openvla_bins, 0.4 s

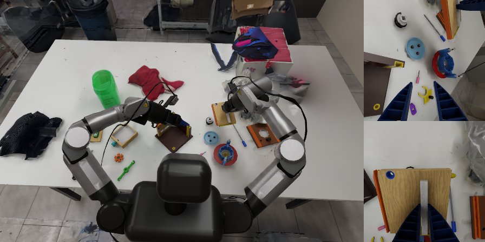R 239 -45 1060, -14 23 96, 97 -16 18, 11. L 15 22 1017, 74 31 59, 62 0 -78, 33. Camera 1051, 0 -55 -83

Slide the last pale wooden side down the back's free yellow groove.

112 131 128 128 113 129 0 133 131 126 119 128 126 85
